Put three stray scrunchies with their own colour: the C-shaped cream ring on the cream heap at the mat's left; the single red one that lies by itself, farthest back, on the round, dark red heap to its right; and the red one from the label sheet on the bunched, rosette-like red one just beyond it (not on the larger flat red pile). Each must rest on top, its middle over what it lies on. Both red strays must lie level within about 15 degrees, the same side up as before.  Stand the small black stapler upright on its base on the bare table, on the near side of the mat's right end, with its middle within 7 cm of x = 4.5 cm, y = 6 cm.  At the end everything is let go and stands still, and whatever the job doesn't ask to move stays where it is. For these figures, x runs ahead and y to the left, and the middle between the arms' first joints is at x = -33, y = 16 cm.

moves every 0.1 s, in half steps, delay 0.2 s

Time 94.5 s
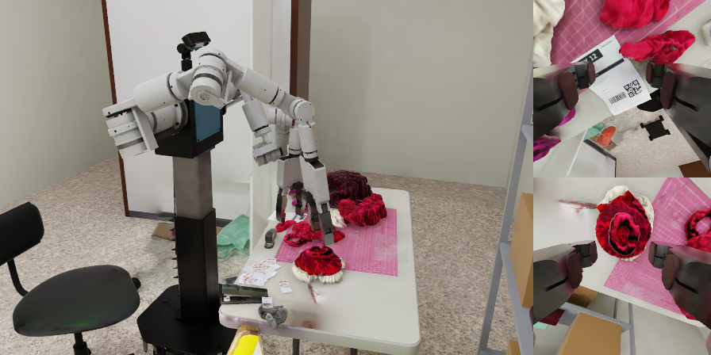C521 R545691619516599503480500598101e457544602 L523721726496600503422499437101e511662785

L504482500
L501476502
L499484498
L501482497
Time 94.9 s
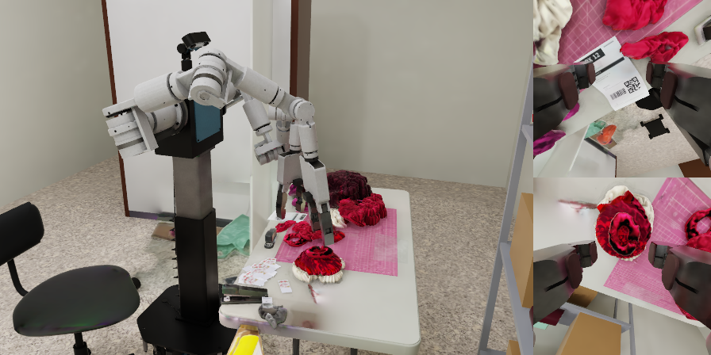C521 R545691619516599503480500598101e457544602 L523717726496600503422499437101e513660784

L500474500
L501482497e516486503
L501494497e516490509
hold
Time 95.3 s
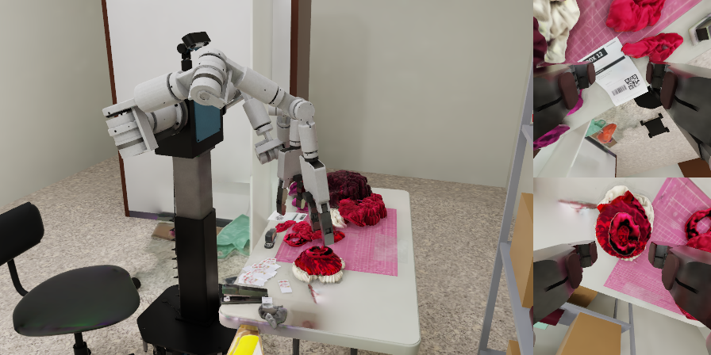C521 R545691619516599503480500598101e457544602 L522712725495600502422497437101e514658782

hold
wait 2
L499500498499504498500e501500502
L498500494499512498500e502498499
L495502487498520501500e503496497
